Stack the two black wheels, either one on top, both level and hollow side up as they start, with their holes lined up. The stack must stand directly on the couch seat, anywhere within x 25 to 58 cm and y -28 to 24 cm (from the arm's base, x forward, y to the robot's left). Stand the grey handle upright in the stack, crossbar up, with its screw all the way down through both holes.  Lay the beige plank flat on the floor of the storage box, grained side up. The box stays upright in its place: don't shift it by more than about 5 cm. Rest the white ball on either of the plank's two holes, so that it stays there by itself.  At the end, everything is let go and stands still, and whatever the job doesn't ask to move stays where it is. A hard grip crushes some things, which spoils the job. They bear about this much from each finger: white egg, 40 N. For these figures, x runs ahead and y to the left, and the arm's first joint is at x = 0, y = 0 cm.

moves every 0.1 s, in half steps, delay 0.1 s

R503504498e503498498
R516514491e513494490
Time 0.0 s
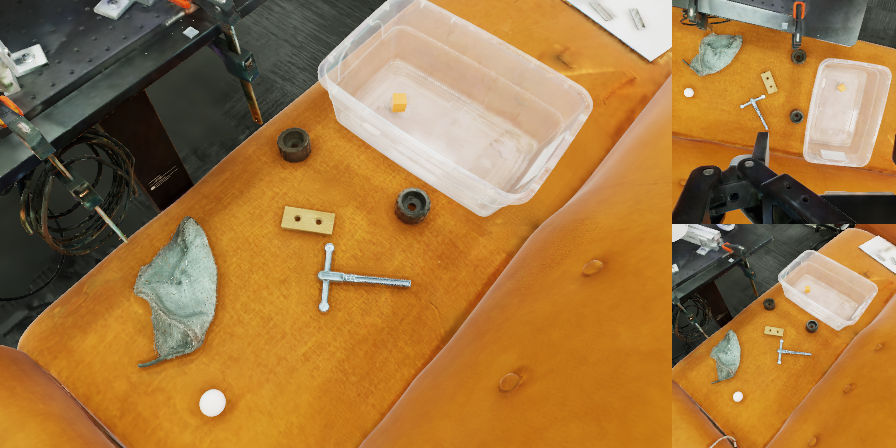C563 R482486352495599513551491586087e381428398

R534530483502498499500e529488479
R559552469502496499500e550480463
R580576459504492500500e575474446
R599600451505490502500e597472432
R611626445505488502500e619474417
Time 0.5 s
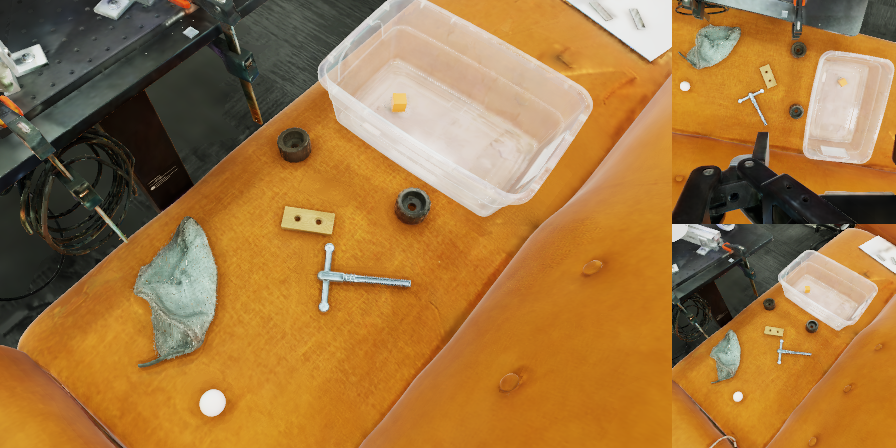C563 R489493348495599514550491586087e387426394

R619652442506488503500e638480407
R623676440506488503500e656492401
R621700441505486504500e670506398
R616722444503484505500e682524396
R605742450503484505500e689544396
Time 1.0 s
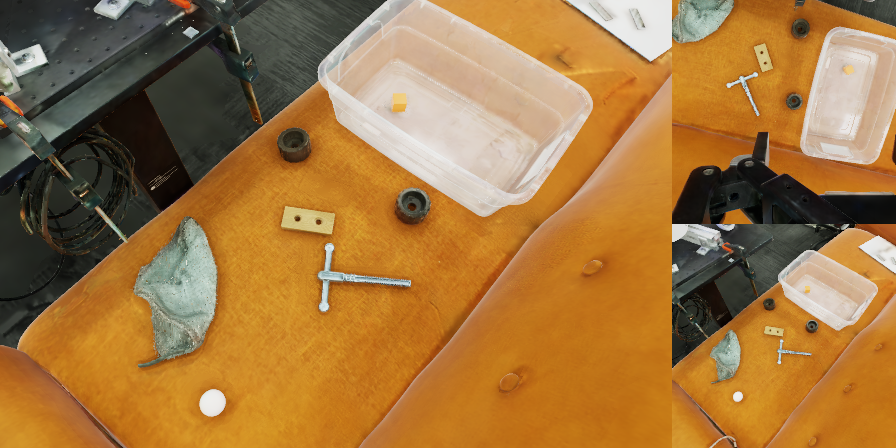C563 R508524339493598517545488588087e410424380

R588760457501484506500e694566400
R562688467500486504500e643556429
R549698473498486505500e643572436
R536712478496484505500e641590441
R518748483494482506500e651612443
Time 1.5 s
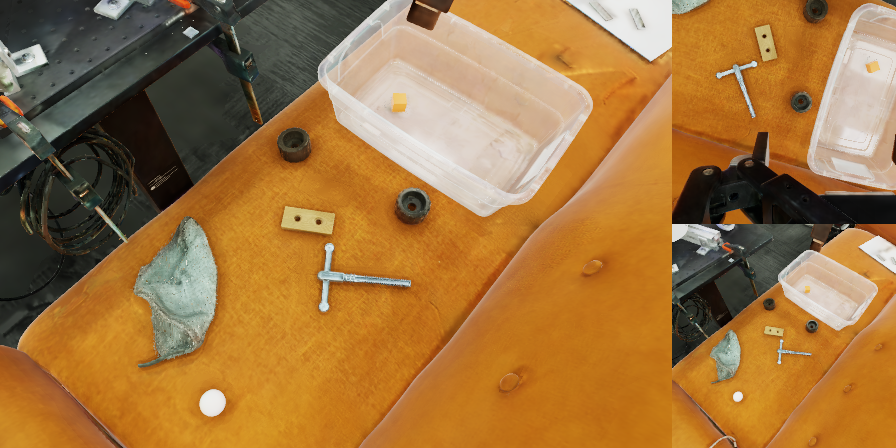C563 R519567334488598518539488591087e439433365

R495778491495480507500e657636444
R495708491497484506500e618610461
R481706495494484506500e608620467
R469700497493482504500e598626475
R449712503493480504500e595640481
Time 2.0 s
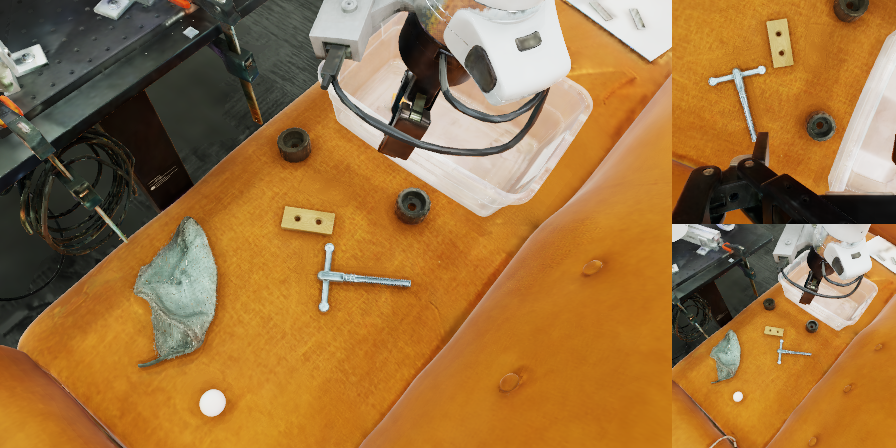C563 R515609336482597515531491595087e461453356

R428722511494480506500e591652486
R419712511492480507500e580656492
R418690509493480504500e565648498
R426660507493482504500e549632502
R437626503494484501500e535608505
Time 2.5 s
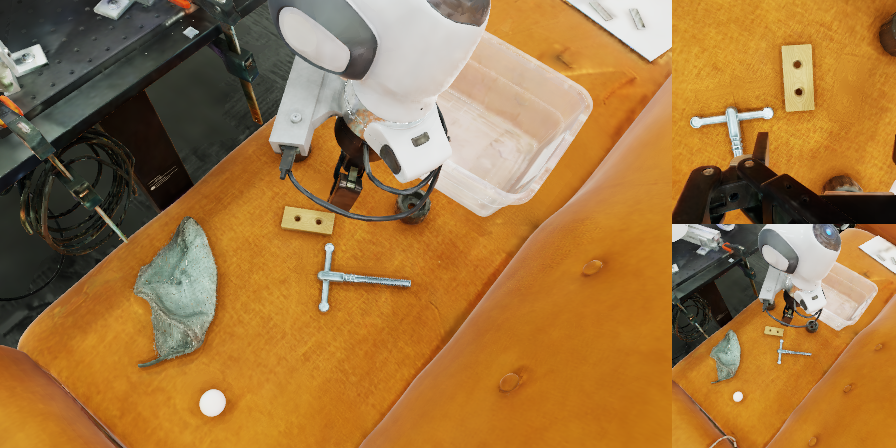C563 R496649341476597510521495598087e475478353

R453594499494486501500e525584507
R475560493495488498500e515556506
R494532490496492497500e508532507
R507514487496494497500
R513502486496496497500
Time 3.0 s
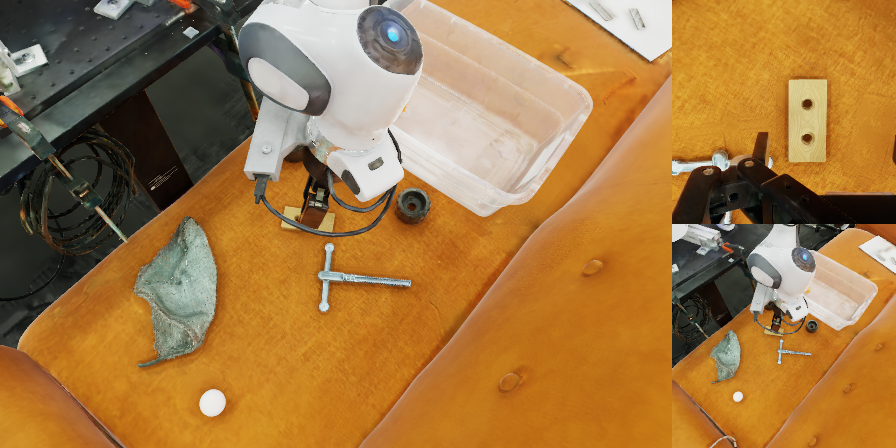C563 R488662342474596508516496599087e479491353

R513500486
R510500490
R509500491
R507500492
R504502495
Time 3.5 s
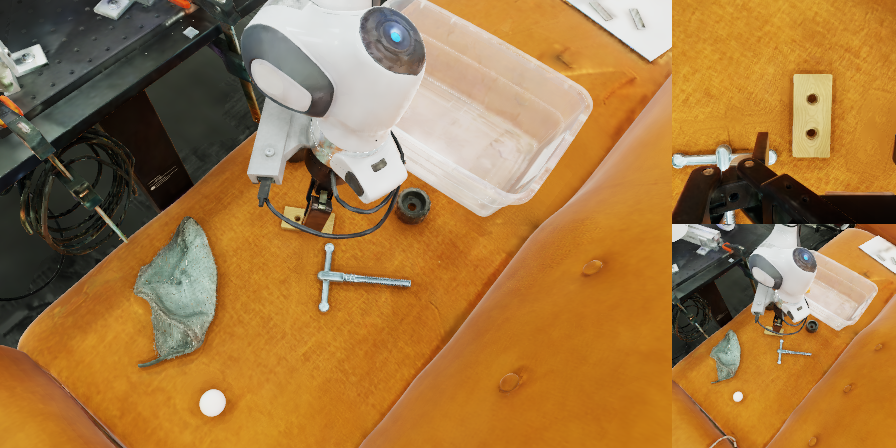C563 R489661341475597506515497599087e479491354

hold
hold
hold
hold
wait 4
R498512501500500500482
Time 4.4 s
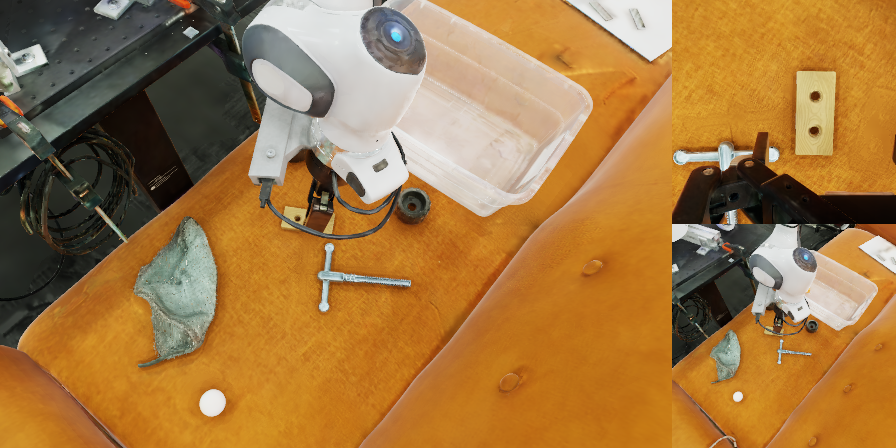C563 R490662341475597506515498599087e480492355

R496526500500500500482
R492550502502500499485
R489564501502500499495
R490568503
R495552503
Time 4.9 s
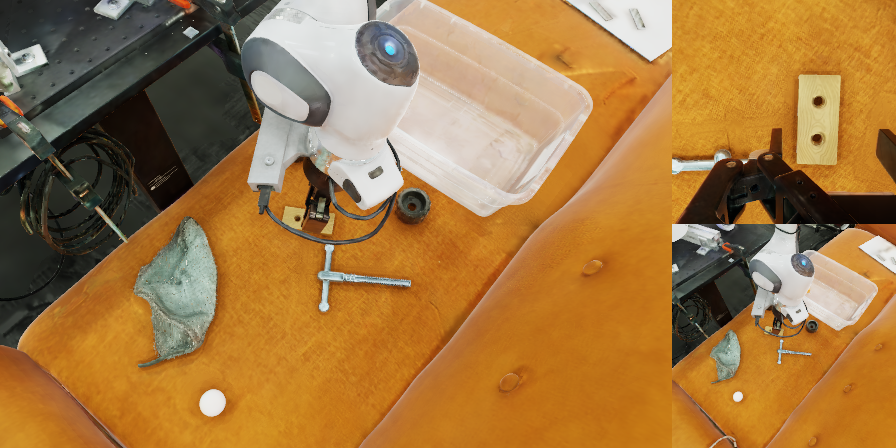C563 R488668341475597505514498599069e480497354

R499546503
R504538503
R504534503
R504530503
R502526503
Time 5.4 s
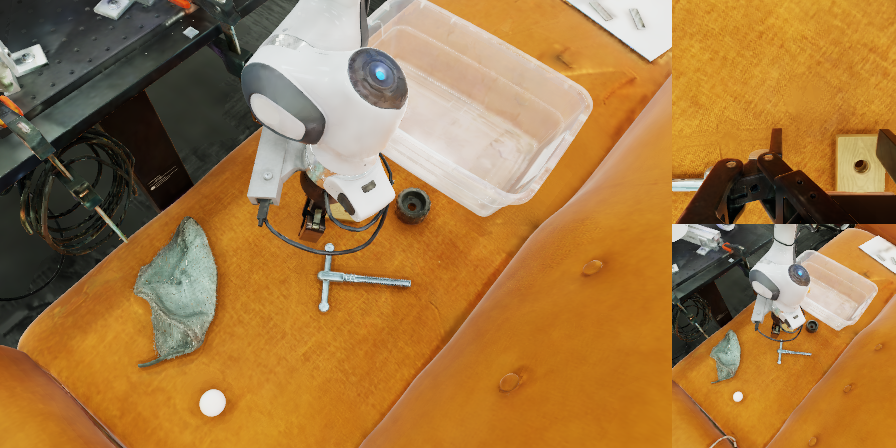C563 R487675341475597505514499599069e481504354

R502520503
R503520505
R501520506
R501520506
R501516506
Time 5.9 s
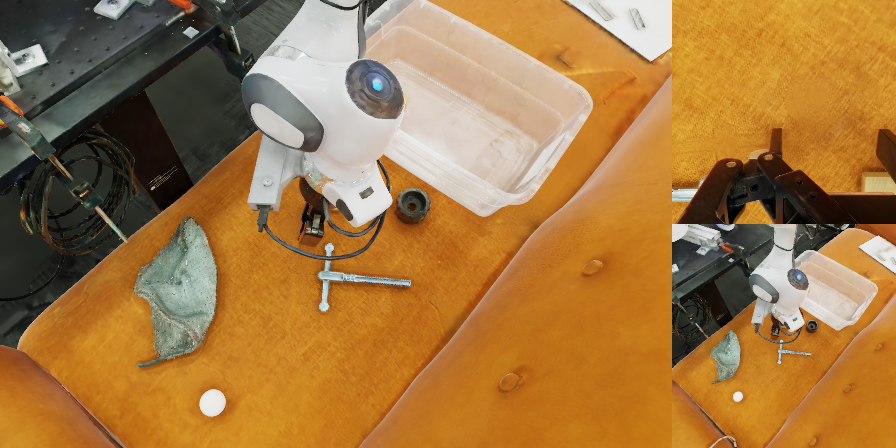C563 R486678341475597505514499599069e480507354

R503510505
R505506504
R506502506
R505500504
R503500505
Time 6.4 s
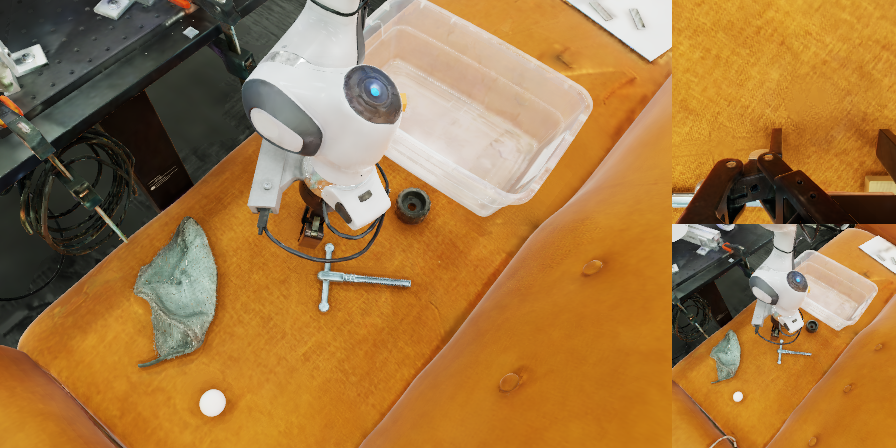C563 R486680341475597505514498599069e480509353

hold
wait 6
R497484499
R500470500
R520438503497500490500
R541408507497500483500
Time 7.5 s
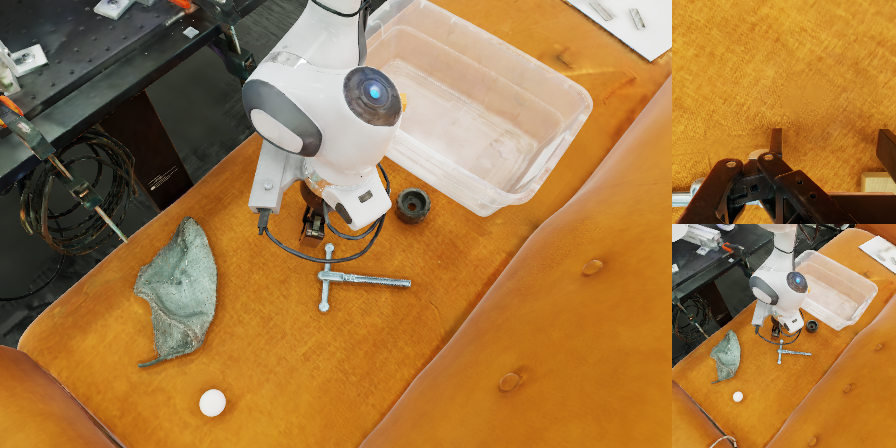C563 R488679341477597506515497599069e480507352

R548412512498500480500
R541426516499500482500
R530446513501500486500
R518464511500502488500
R511474508500502491500
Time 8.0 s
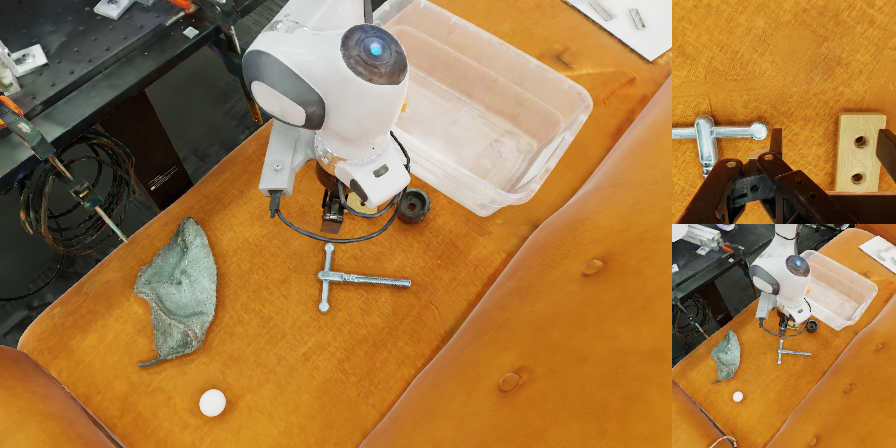C563 R497670342488599504514498599069e480501352

R510478506501502493500
R510480506501500493500
R513480507501500493500
R513480507501500493500
R506482506
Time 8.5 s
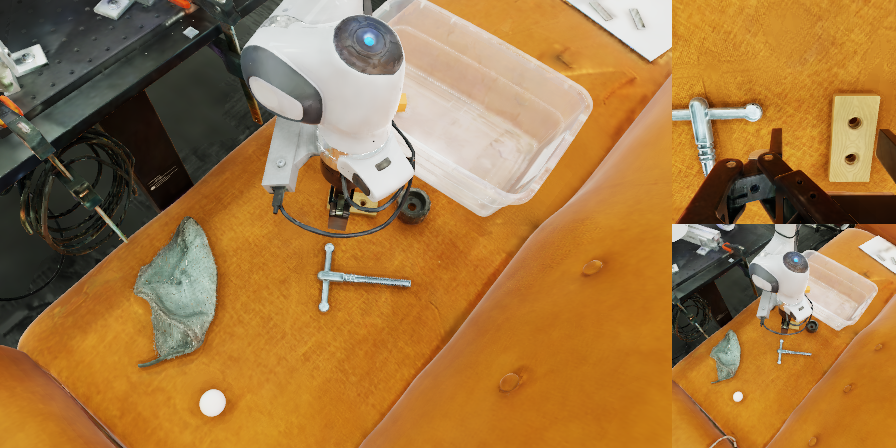C563 R501669343494600504515497599069e479500351

R500482504
R495484503
R495484503
R495484503
R493484504
R495484503
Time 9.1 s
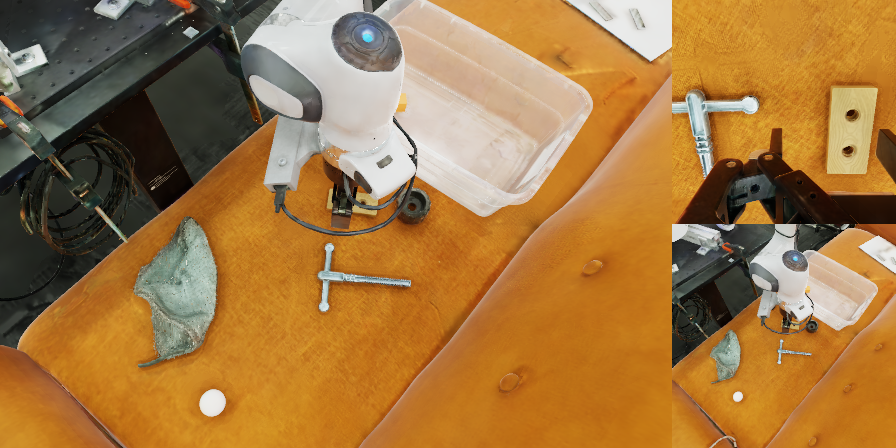C563 R502669344496600504515497599069e479500351

R497488502
R498490501
R498496501
hold
hold
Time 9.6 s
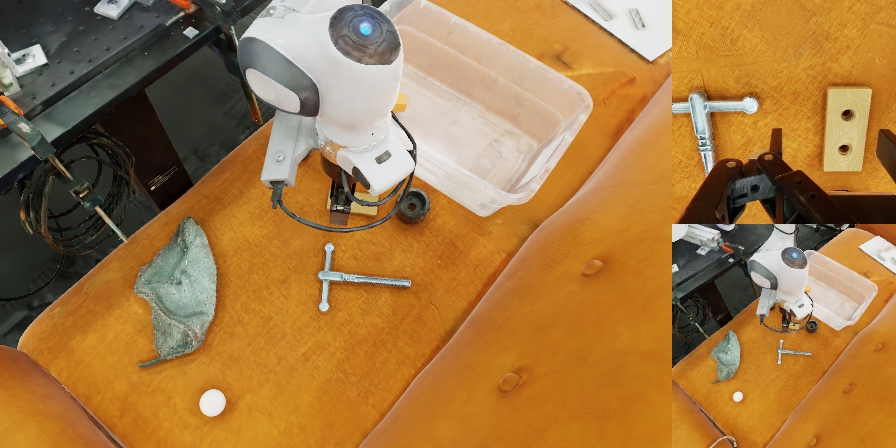C563 R501667344496600504515497599069e479498350

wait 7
R505514504
R508524509
R515540519
R520554523
R523560524
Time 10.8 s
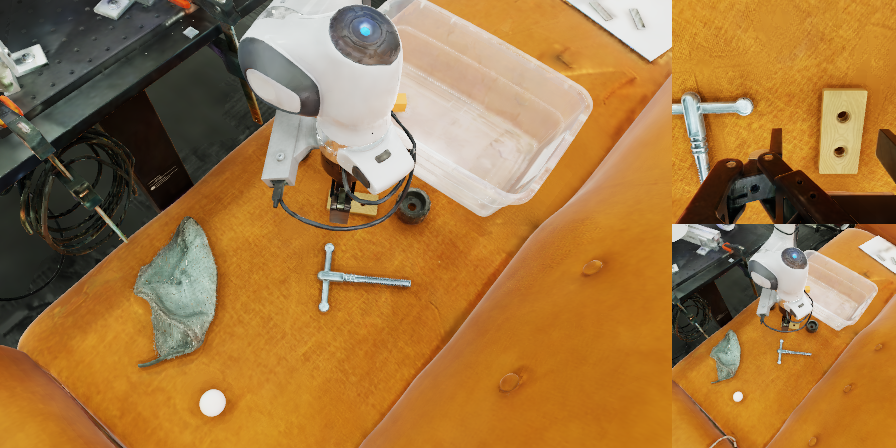C563 R502669346496600505514496599069e479500351

R520552519
R518546515498502501500
R518540511
R517536509
R514534508
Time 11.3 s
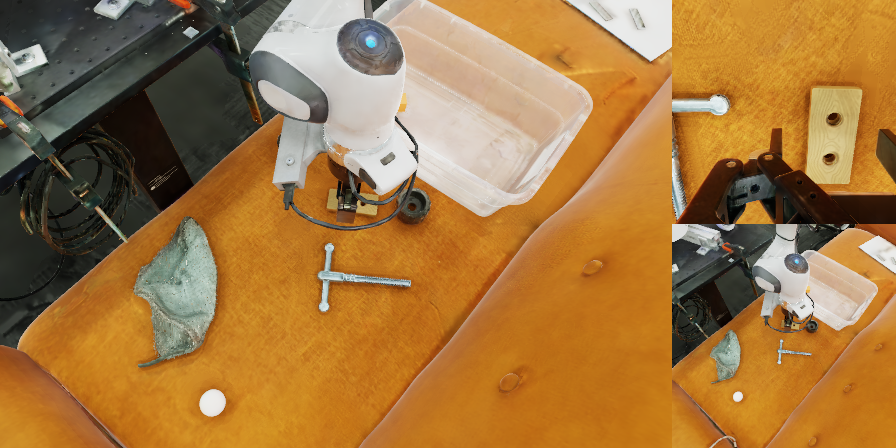C563 R504675349496600505512496599069e480506353

R512532509
R509532509
R508532509
R507530508
R506524506
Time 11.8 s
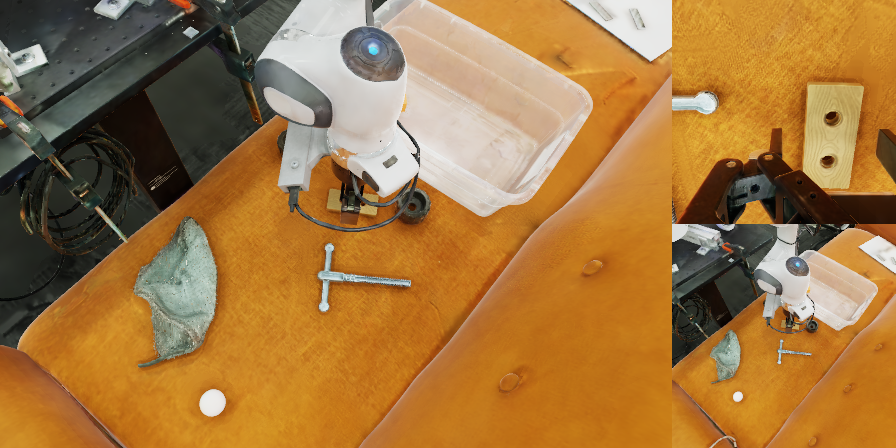C563 R505678350497600505512496599069e480509354

R505520504
R504514503
R504512503
R504512503
R502512503
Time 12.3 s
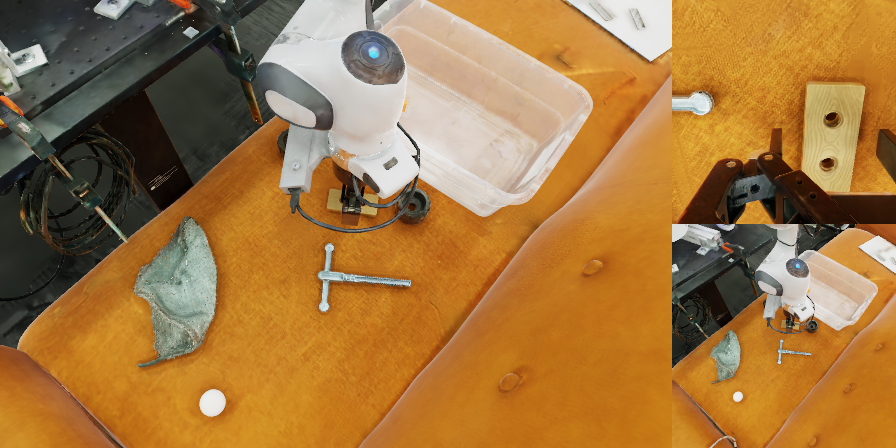C563 R506680350497600505512496599069e480511354

R501510502
R500508500
R498504497
R499502494
R499500494
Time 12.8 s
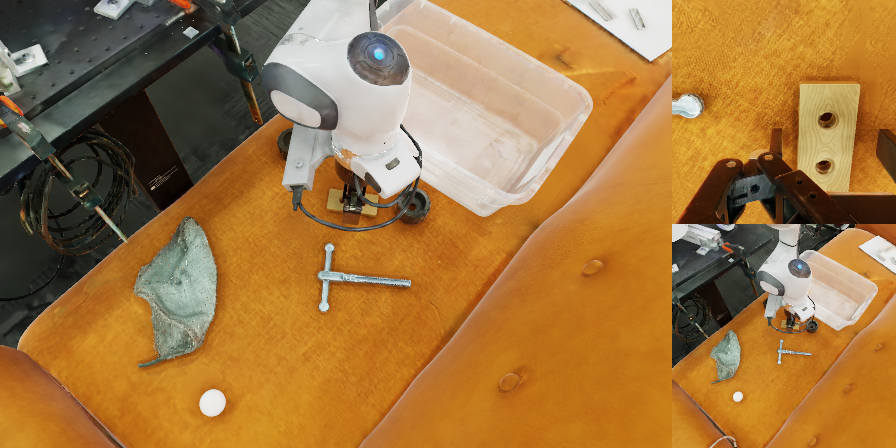C563 R506681351496600504515496599069e481512356

R498498497
hold
hold
hold
hold
R498498501500498500460
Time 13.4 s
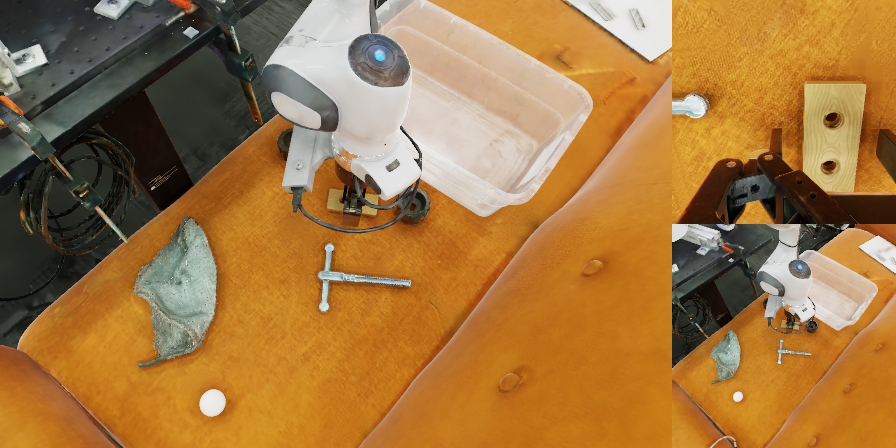C563 R506681350495600504515497599069e481512356

R498498501500498500460
R498498501500498500460
R498498501500498500467
R498498501500498500476
R498498501500498500484
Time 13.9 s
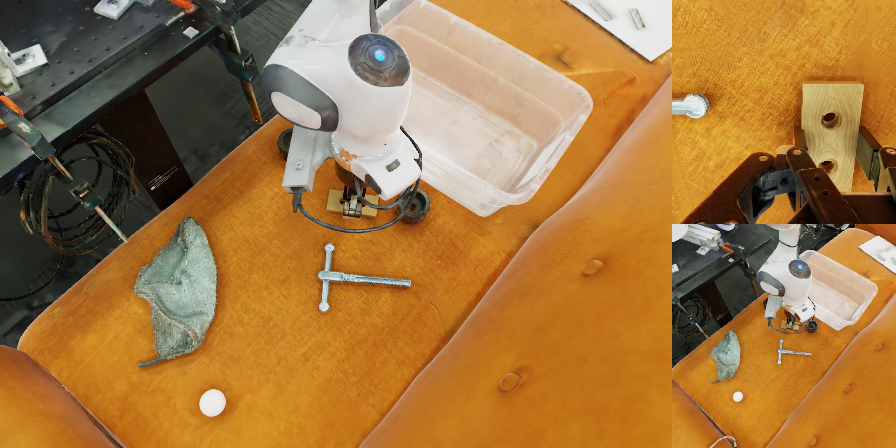C563 R506681350495600504515497599039e481512356

R498498501500498500484
R498498501500498500484
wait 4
R496482497
R493468492
R487426482502498499490
R486388471501496497490
R488352470501486497490
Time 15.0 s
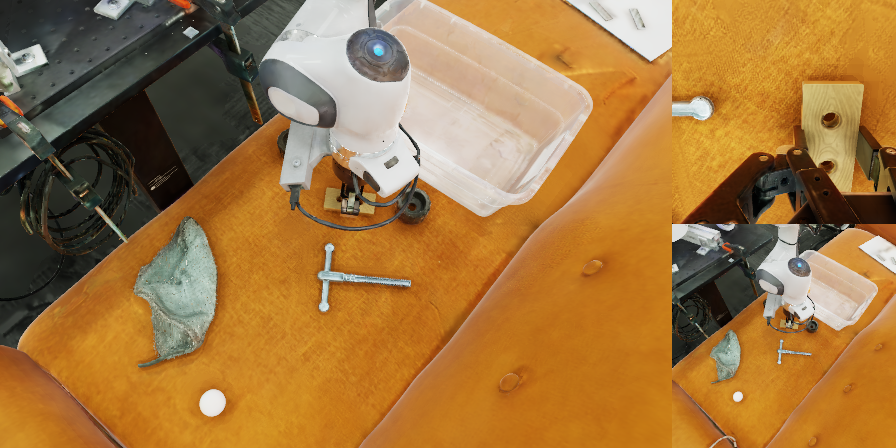C563 R505678350495600504513497599039e481508356

R490330474503476496490
R492318486503466496490
R493316495503460496490
R503330514502454499490
R517346530502450499490
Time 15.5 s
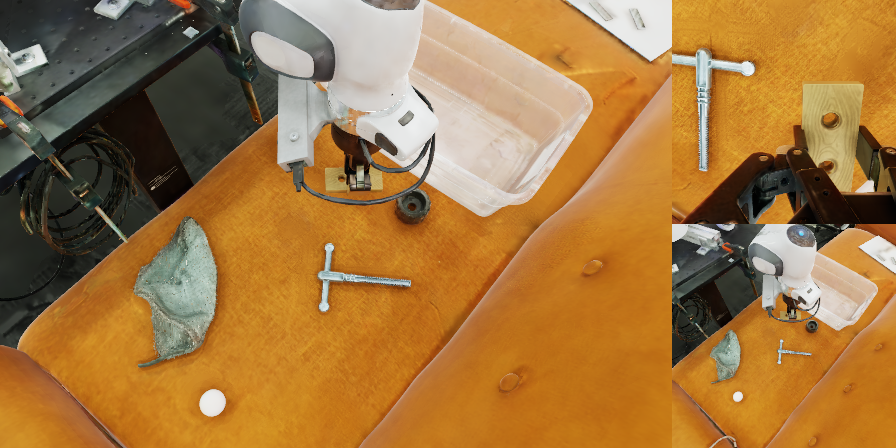C563 R505652346497600503495497600039e478484354

R536384544502452499490
R552416556502456499490
R558444559500462500490
R566468561502466499490
R574484559502468499490
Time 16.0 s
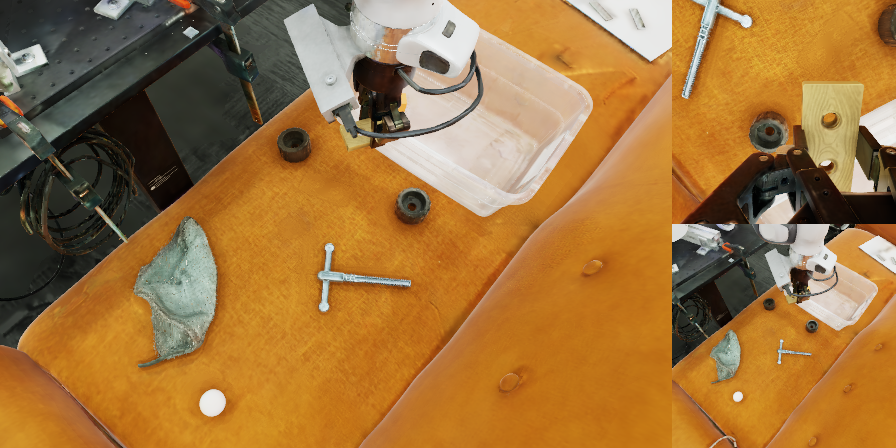C563 R513634357496600503465496594039e474468361

R584492556502468499490
R569496537501476497490
R574500539501476497490
R576506542501476497490
R586510551502472499490
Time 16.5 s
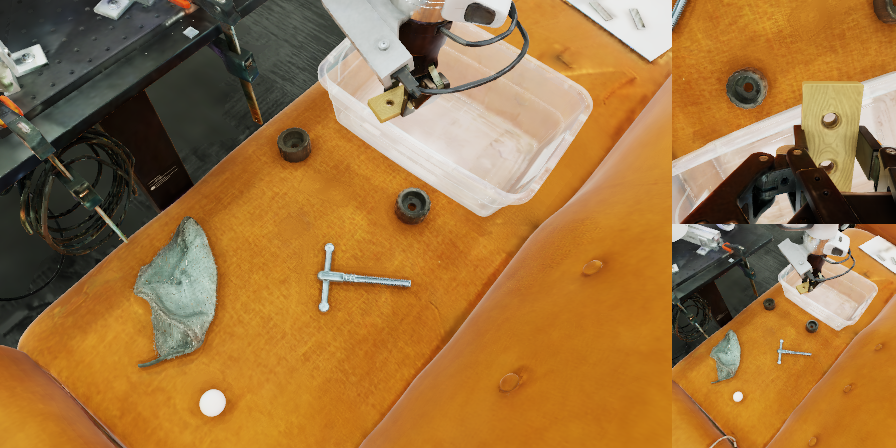C563 R522631366497600502451496587039e475467367

R574512541502480499490
R576522542502478499490
R579530543501476497490
R587538550501472497490
R574534539501480497490
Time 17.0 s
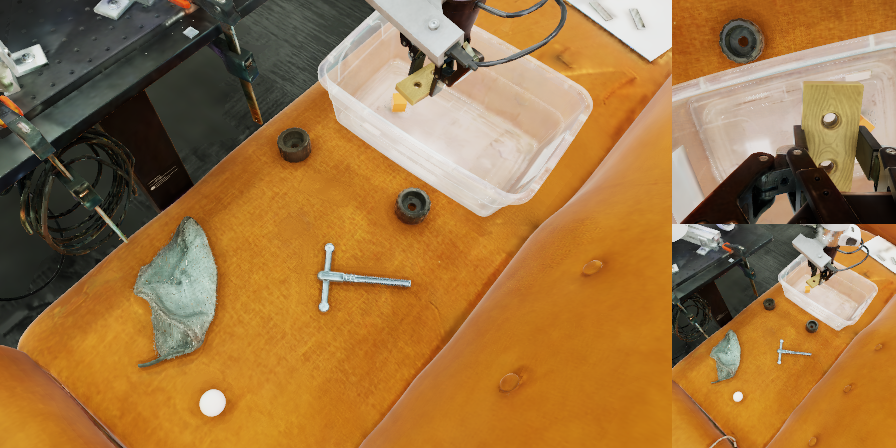C563 R534633376497600502437496577039e477471372

R571552536502482499490
R566568532502482499490
R569582533502480499490
R558570522503484496490
R551580517503488496490
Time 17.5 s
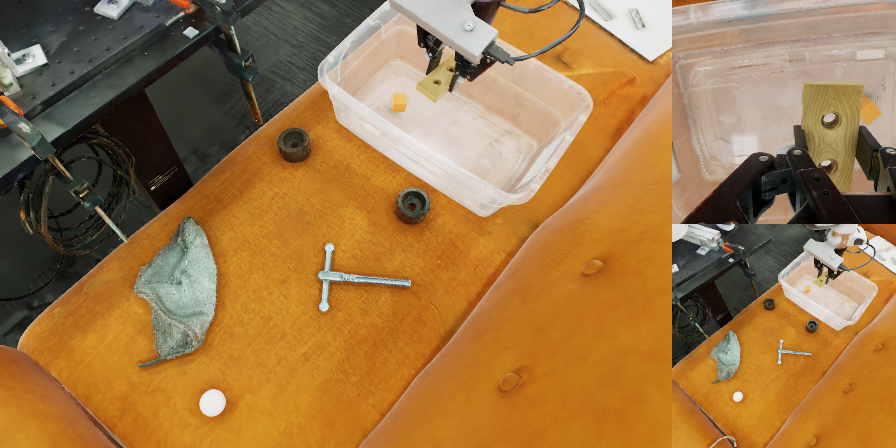C563 R542641383496600502428496569039e481481375

R545590511501490497490
R544600510501492497490
R539584508501494497490
R537590505501494497490
R535594501501494497490
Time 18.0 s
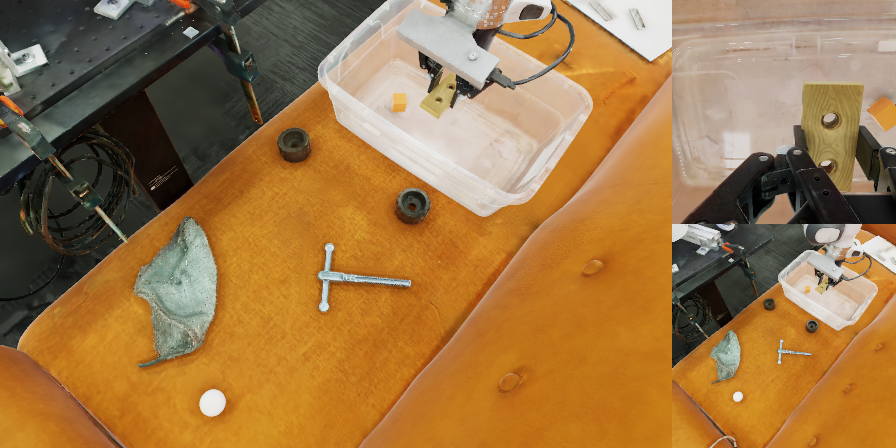C563 R544653385496600502424496565039e484494377

R537598500503494496490
R533586498
R531580499
R531570501501498497490
R531562501
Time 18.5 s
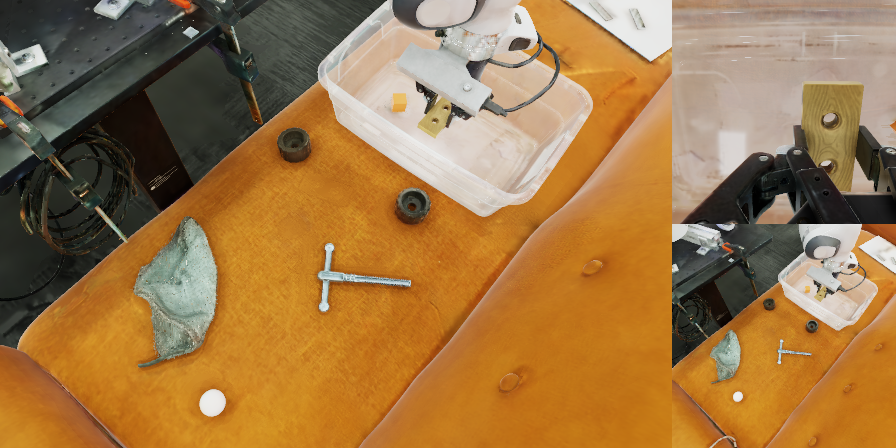C563 R545668386496600502422496563039e485508377

R529554502
R528548500
R527542499501498497490
R524532498
R524528498
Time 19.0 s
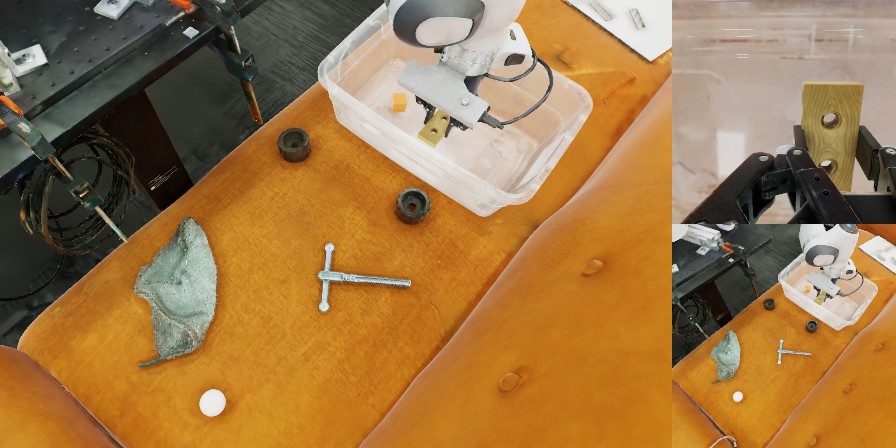C563 R546674386496600502421496562039e484515378

R521528497
R520528498
R518530499
R518524499
R518520499
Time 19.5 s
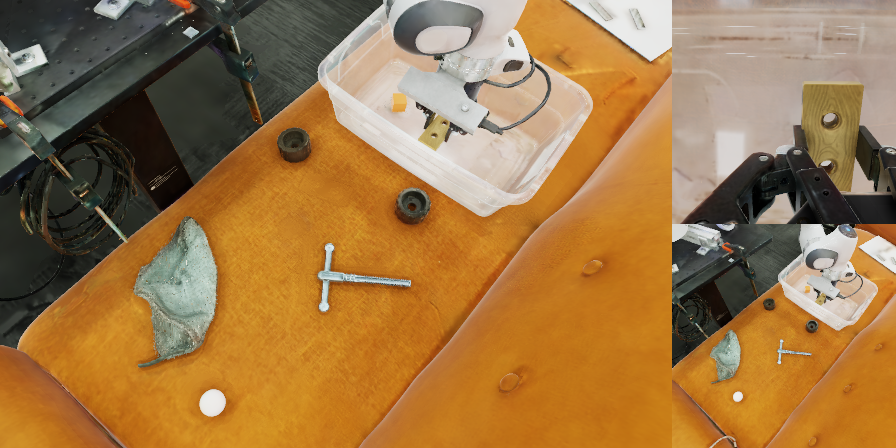C563 R547678386497600502421496561039e484519378

R518514499
R518510499
R517510497
R517508497
R513508499
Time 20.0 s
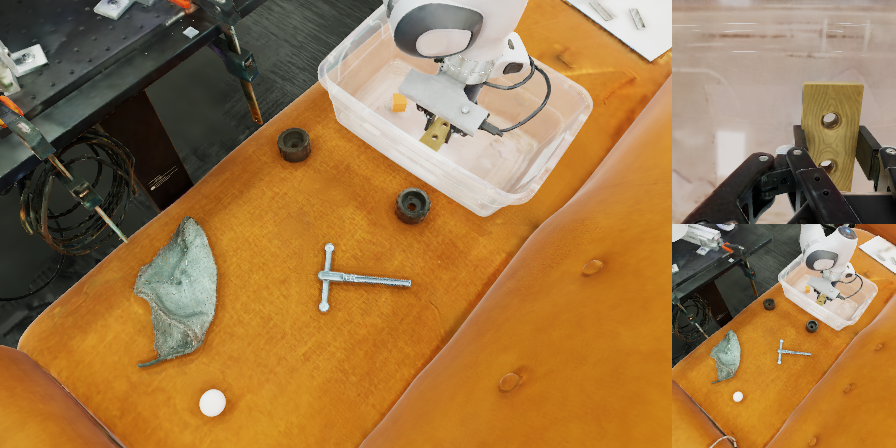C563 R548678386497600501421497561039e484521378

R509508500
R504506500
hold
hold
hold
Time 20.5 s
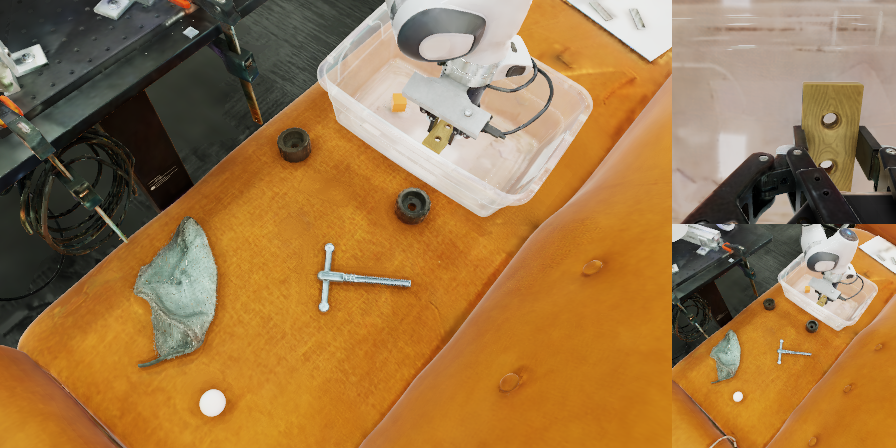C563 R549680386497600502421497561039e483523378

hold
hold
hold
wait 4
R498498501500500500530
R498498501500500500530
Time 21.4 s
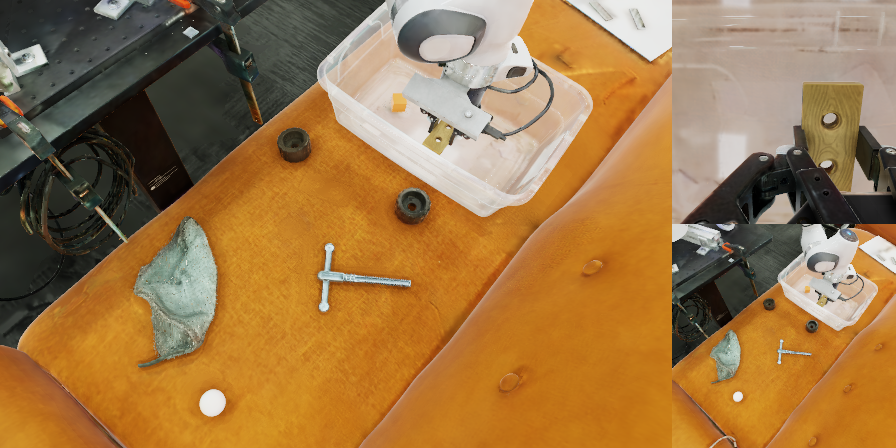C563 R549680386498600502421497561039e483523377

R498498501500500500530
R497498499500500500520
R497498499500500500511
hold
hold
